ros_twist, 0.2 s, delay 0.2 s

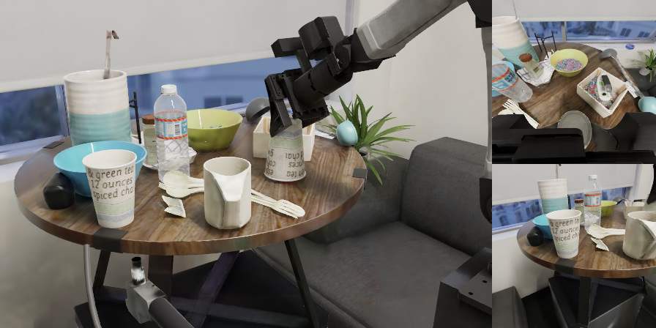R 478 -41 102, 82 -8 -56, -10 -100 0, 62. Camera -195 672 405, 70 -62 -36, -67 -74 0

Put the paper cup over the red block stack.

twist: {linear: {x: 0.001, y: 0.001, z: -0.001}, angular: {x: 0.00, y: 0.00, z: 0.00}}
gripper: {position: 0.061}
